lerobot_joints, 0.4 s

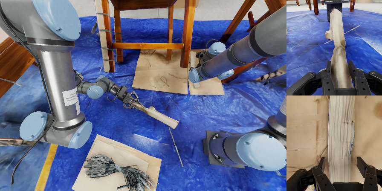R joints -67 -127 -125 -12 88 18, 518 -367 26, 10 1 -100, 7 -100 0, 68. L joints -94 -135 -143 -32 30 133, 211 52 63, -38 -84 -39, -91 42 0, 38. Camera -12 -47 812, 37 9 -92, 11 -99 -5
{"right_j1.pos": -67.2, "right_j2.pos": -127.3, "right_j3.pos": -124.7, "right_j4.pos": -12.4, "right_j5.pos": 88.2, "right_j6.pos": 17.9, "right_grip.pos": 77, "left_j1.pos": -94.0, "left_j2.pos": -134.7, "left_j3.pos": -143.2, "left_j4.pos": -31.8, "left_j5.pos": 29.9, "left_j6.pos": 132.9, "left_grip.pos": 44}

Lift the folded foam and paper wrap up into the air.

{"right_j1.pos": -67.1, "right_j2.pos": -123.8, "right_j3.pos": -125.4, "right_j4.pos": -14.9, "right_j5.pos": 88.2, "right_j6.pos": 18.0, "right_grip.pos": 85, "left_j1.pos": -87.4, "left_j2.pos": -135.0, "left_j3.pos": -128.7, "left_j4.pos": -73.7, "left_j5.pos": 31.1, "left_j6.pos": 159.7, "left_grip.pos": 0}
